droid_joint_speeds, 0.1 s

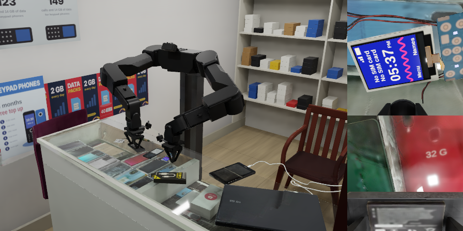R joints -80 2 111 -76 2 67 2, 521 22 16, -1 0 -100, 24 97 0, 60. L joints 64 -51 -89 85 48 -49 -56, 511 288 12, 1 0 -100, -100 2 -1, 17. Torso joints 0. Base. Camera 1609 1239 772, -71 -61 -34, -65 76 0

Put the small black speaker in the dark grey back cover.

[-0.04, 0.00, -0.01, -0.06, -0.16, 0.12, 0.06, 0.41, 0.00, 0.02, 0.00, 0.01, 0.19, 0.00, -0.16, 1.00, 0.000, 0.000, 0.000, 0.00]
